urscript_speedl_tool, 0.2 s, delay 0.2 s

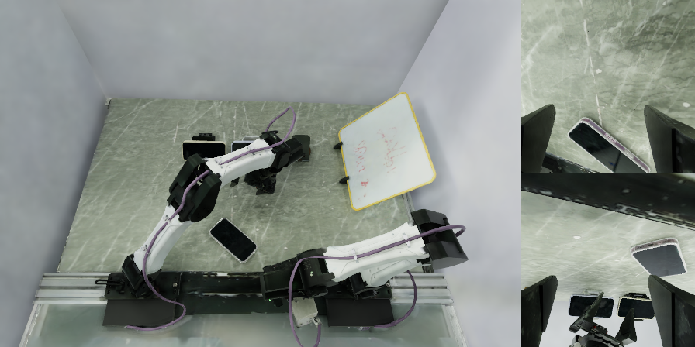R 113 876 243, -8 96 26, -94 1 -34, 87. L -1 892 498, -35 89 30, 92 39 -8, 87. Camera 965, 4 85 52, 100 -5 0

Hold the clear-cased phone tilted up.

speedl(in_tool([0.000, 0.000, 0.000, 0.00, 0.00, 0.00]), a=5) # right
rq_move(0) # right
speedl(in_tool([-0.066, -0.046, 0.007, -0.22, -0.42, -0.57]), a=5) # left
rq_move(0) # left
